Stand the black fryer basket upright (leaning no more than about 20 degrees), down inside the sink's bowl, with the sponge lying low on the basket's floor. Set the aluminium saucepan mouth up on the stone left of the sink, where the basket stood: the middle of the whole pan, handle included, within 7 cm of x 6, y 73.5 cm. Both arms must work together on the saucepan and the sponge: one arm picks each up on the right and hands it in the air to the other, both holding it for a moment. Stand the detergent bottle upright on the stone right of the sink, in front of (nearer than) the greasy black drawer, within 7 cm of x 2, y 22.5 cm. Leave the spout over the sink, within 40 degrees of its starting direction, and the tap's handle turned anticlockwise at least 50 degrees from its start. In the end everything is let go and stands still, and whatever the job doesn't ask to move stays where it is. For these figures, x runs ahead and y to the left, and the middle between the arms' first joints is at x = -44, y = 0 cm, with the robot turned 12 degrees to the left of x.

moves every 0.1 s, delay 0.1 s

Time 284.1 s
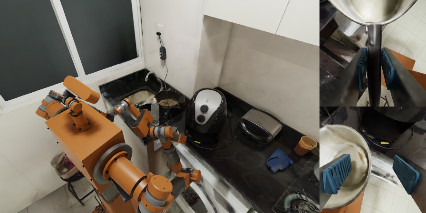C542 R523706413546575548585479452060e525719363 L486722427547587487473500404019e408715468

R488477481508498497500e475501511
R491487487506499499500e483501507
R495495495e493501502
R499499500
hold
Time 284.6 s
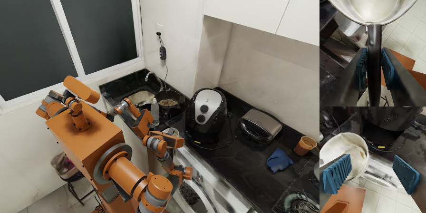C542 R519698406547568556585480452060e516719367 L486722427547587487473500404019e408715468

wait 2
L497501505e497501502
L488505518500501503490e489503507
L475509535500503506490e480506514
L464509548500503507490e470508519
L454508556500504507490e463508522
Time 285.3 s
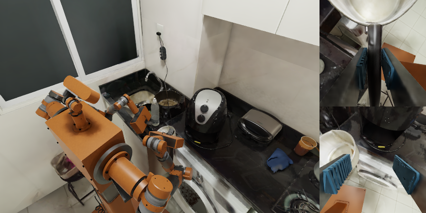C542 R518699406547568556585480452060e516719367 L478723437541590485470498405019e402716472

L445507561500506506490e455507525
L438504561501507505490e452505524
L434500558502507504490e452502522
L435497551503508503490e453500520
L440495543504508502490e458498517
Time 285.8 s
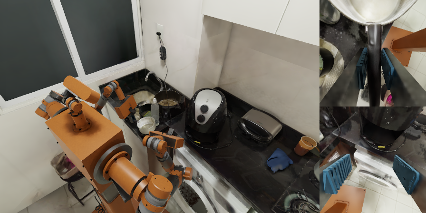C542 R518699406547568556585480452060e516719367 L445725467529594481456496410019e378719484

L449494534504507502490e464497513
L461495524503505501490e473496509
L477497514502503500490e483498504
L491499505e494499502
hold
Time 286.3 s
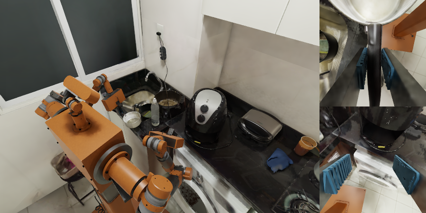C542 R518699406547568556585480452060e516719367 L423723480525595483447499415019e363718489

hold
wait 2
L504501507499495499490e498500501
L513503529497482498490e491499502
L520507558495467496490e485498504
L516512589495456494490e478497504
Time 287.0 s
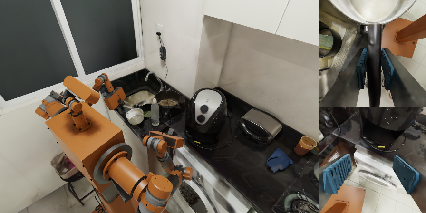C542 R518699406547568556585480452060e516719367 L428724489531594486465498406019e360717489

L501516616497449494490e474496505
L479519630500447494490e473495505
L457519630503451495490e473494504
L443517615505458497490e477494504
L443513587505468499490e482495502
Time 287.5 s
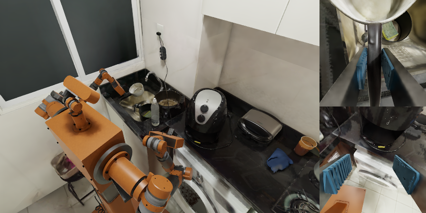C542 R518699406547568556585480452060e516719367 L418733554540589523555497416019e347715491

L461508549503482500490e489497501
L485503517501494500490e496499500
L498500503
hold
hold
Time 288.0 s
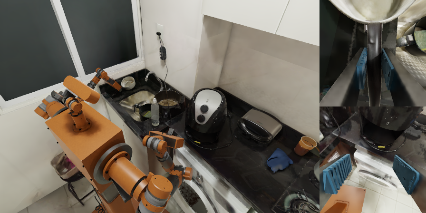C542 R518699406547568556585480452060e516719367 L404736573533588535573500432019e342714492

hold
L500508500e499504496
L500522500e497509491
L500526499e497510490
L499514498e498505494
L499503499
hold
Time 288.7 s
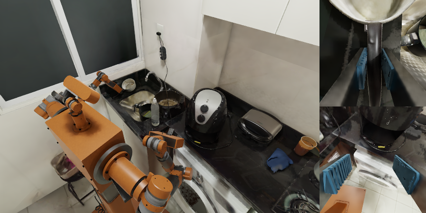C542 R518699406547568556585480452060e516719367 L404743573534587536573500432019e342716489

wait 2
L500500500500500500540
L500500500500500500540
L500500500500500500535
L500500500500500500523
L500500500500500500510
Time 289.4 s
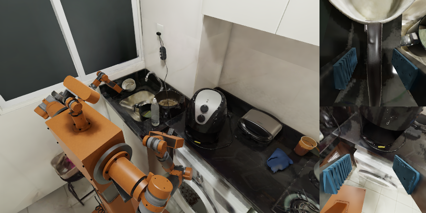C542 R518699406547568556585480452060e516719367 L404743573534587536573500432055e342716489

hold
hold
L496487495e498498502
L486460485e493493506
L478442478e490488509
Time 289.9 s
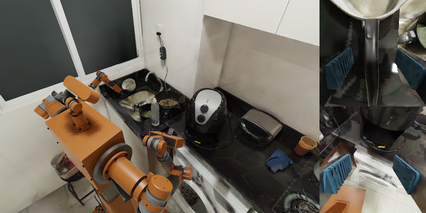C542 R518699406547568556585480452060e516719367 L403739570533588534573499432061e341716489

L481453482e492490508
L492480494e496496503
L498497500
hold
hold
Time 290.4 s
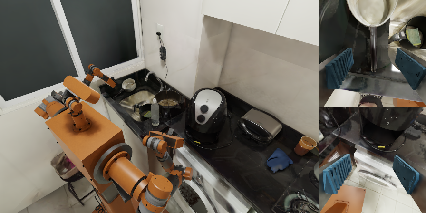C542 R518699406547568556585480452060e516719367 L397723565534587536573500432061e338712492

hold
hold
hold
hold
hold
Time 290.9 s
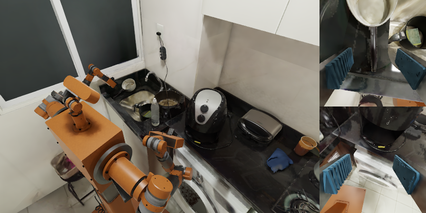C542 R518699406547568556585480452060e516719367 L397723565534587536573500432061e338712492

hold
hold
hold
hold
hold
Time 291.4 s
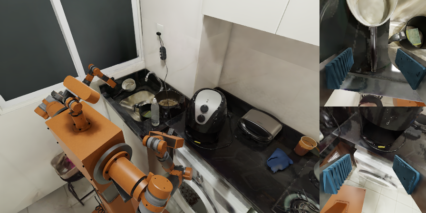C542 R518699406547568556585480452060e516719367 L397723565534587536573500432061e338712492

done
